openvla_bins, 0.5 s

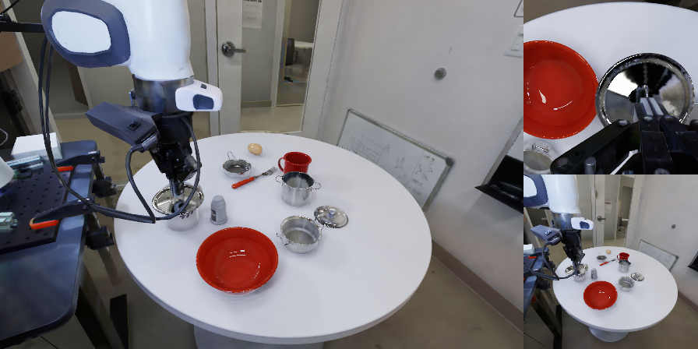R -163 30 502, -8 85 52, -80 -36 47, 2. Camera 469, 6 -85 -52

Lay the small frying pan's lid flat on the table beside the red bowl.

112 178 149 128 128 128 1
